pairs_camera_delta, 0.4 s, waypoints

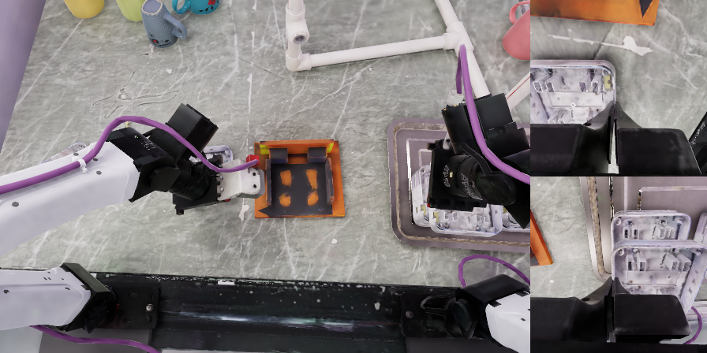R 276 31 627, 6 -3 100, 100 7 -6, 2. L -110 42 710, 39 27 88, 9 94 -33, 2. Camera 706, -2 -34 -94

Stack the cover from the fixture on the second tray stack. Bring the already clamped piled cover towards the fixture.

R: position x=+1 y=-19 z=+19 rotation rx=+0.6 ry=-0.5 rz=+0.0 grip=-2 | L: position x=-1 y=+0 z=-1 rotation rx=-0.4 ry=+0.1 rz=-0.7 grip=-2
